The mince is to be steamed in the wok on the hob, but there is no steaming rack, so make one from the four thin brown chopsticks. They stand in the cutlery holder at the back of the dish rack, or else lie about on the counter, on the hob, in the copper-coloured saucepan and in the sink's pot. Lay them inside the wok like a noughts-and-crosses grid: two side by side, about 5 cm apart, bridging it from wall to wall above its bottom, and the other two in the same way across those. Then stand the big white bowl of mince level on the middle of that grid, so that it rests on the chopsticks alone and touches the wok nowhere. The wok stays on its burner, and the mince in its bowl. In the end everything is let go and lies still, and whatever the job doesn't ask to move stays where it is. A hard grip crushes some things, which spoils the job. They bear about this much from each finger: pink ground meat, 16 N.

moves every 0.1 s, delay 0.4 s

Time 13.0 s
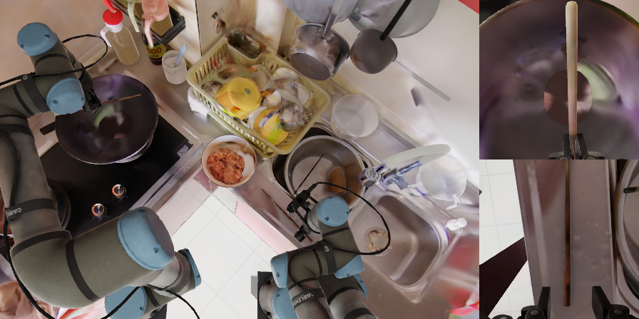C572 R568788283501600499573500569041 L403740371503600502473499596006

hold
R500504500 L500509500
R500508500 L500519500
R500516500 L501537501
R500519500500501500500 L501548501
R500525500 L501558501
R500527500 L501560500500501499494
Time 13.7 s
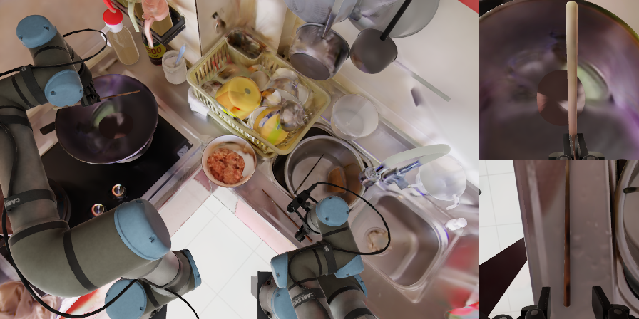C572 R568789283501600499573500569041 L402741374503600501475500597006

R500527499 L501551500
R500523499 L501540500
R500518499 L499524501
R500515499 L499517500
R500510499 L500507500500500500514
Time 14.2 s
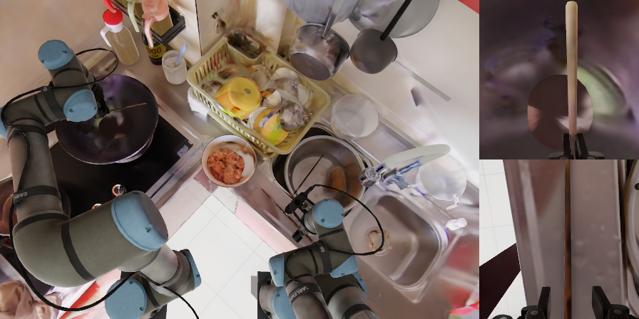C572 R568799283501600499573500568041 L402764374504600501476500597006

R500507499 L500504499500500500505
R500504500 L500501500500500500505
R500504500
R500503500
R500502499
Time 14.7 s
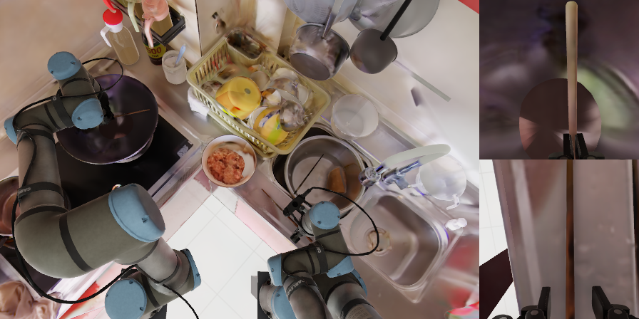C572 R568805283501600499573500568041 L402773374504600501476500597006

hold
hold
R500500499500501500460
R500500499500501500460
R500500500500500500460
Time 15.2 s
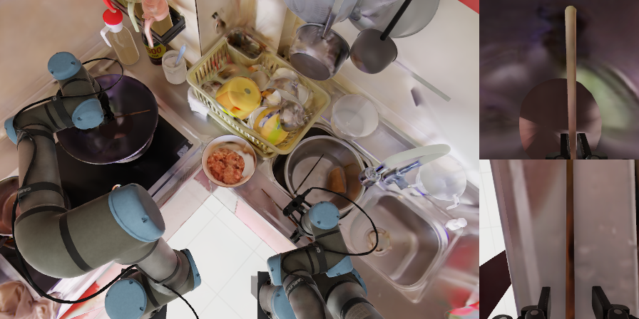C572 R568807283501600499573500568041 L402773374504600501476500597010

R499501500500499500475
R499500500500500500490
R500497498500500500492
R500500500500500500492
R501498499500500500492
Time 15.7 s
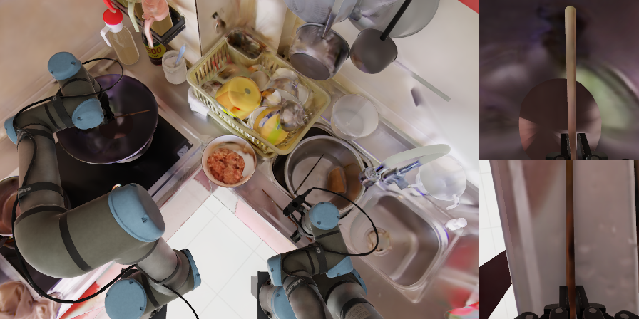C572 R568807283501600499574500567010 L402773374504600501476500597010

hold
R499498502
R499499502
R499499502
hold
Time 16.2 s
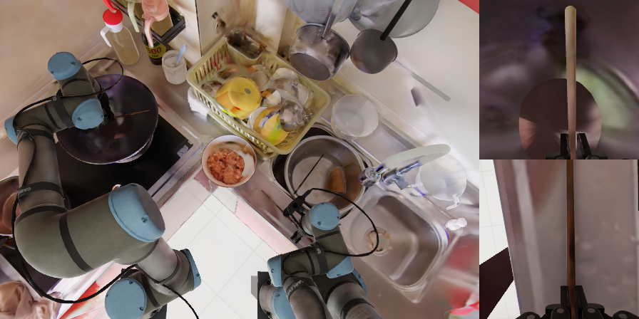C572 R568806282501600499573500568008 L402773374504600501476500597010

hold
hold
hold
R500490500 L500492500
R500480500 L500484500
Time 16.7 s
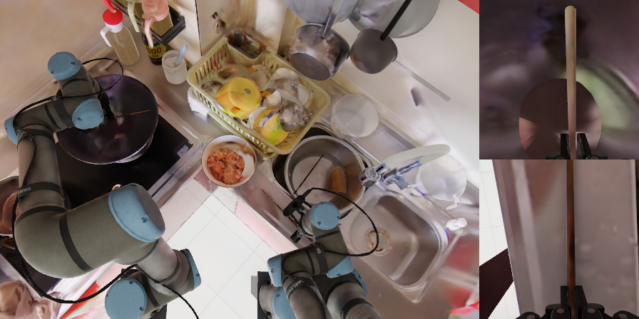C572 R568806283501600499574500568008 L402773374504600501476500597010

R493464505499503504492 L509473499502505499500
R486455510498505508492 L517468499503511498500
R475445517497508513492 L531465498506519497507
R470441520496509516492 L538465497507523497507
R466440524495511517492 L544464496509526496511
R465442526495511517492 L543464495508526495505
R462447529495510515492 L543464495508527495507
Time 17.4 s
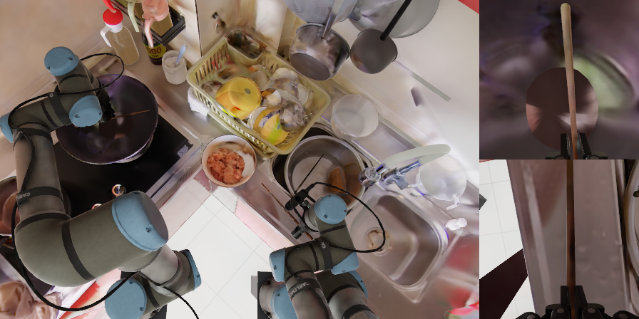C572 R565793285495600498576506565008 L406765374506600503485498599011

R459450532495510514492 L543464495508527496500
R456457536494509512492 L544464496509527496500
R453461539494508511492 L544464496509526495500
R451465541493507510492 L544463496508526495500
R451466541493508510492 L543463496508526496500
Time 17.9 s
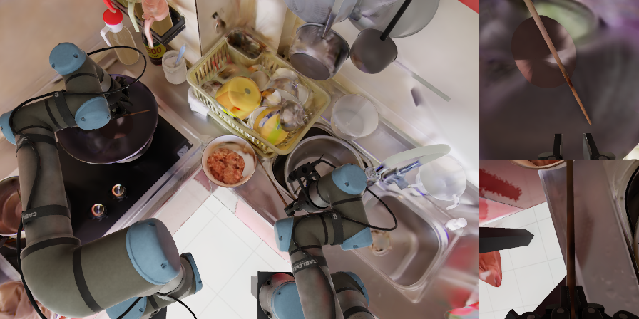C572 R549766297469595494581530551008 L425749372516598511524486596023

R451467541493508510492 L543463496508526496500
R451467542494508510492 L543464495509526496500
R451467542494507509492 L544464495509526495500
R451468542494507509492 L544464495509527495500
R451467542494507509492 L543463495508527495500
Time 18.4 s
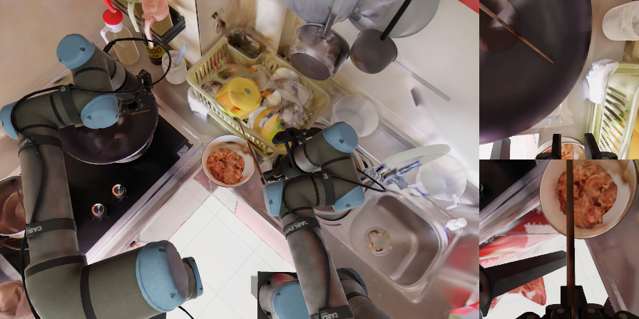C572 R527749315452587490580548536008 L445733370528595514559471576024

R451468542493507510492 L543464495508526496500
R454470539494507509492 L538469495507523496500
R458473536494506508492 L535472496507521497500
R468479527496505506492 L525479497505516497500
R476484521497503505492 L520484498504512498500
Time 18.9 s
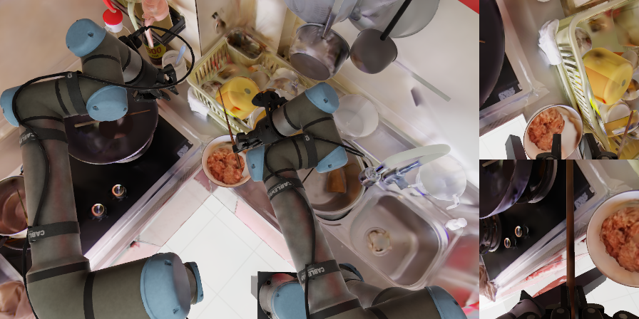C572 R505733335438578489575563522008 L464717368541590512581458541024

R488493510499502502492 L509492499501505499500
R495497505 L505496499
hold
hold
hold
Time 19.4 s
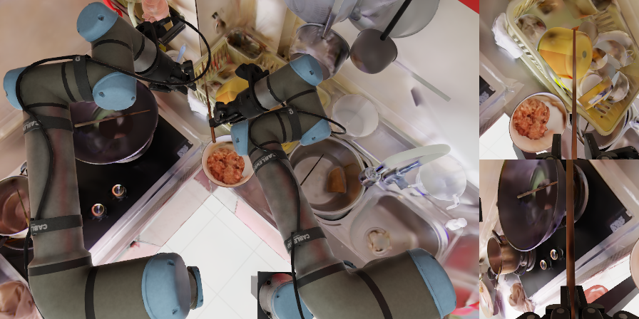C572 R489723348429570489569572511008 L477707366548588507586452514024

hold
L505510500
L511520501
L519536502
L523543503501500500500
L521539503
L516529503
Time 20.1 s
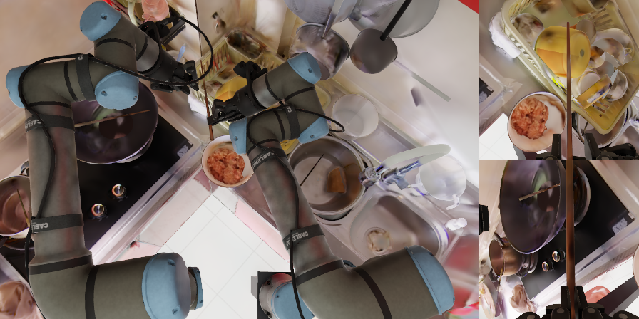C572 R489723349429570489569572511008 L479709366548588507586452514024

L508513502
L503506501
L500500500500500500475
L500500500500500500475
L500500500500500500475
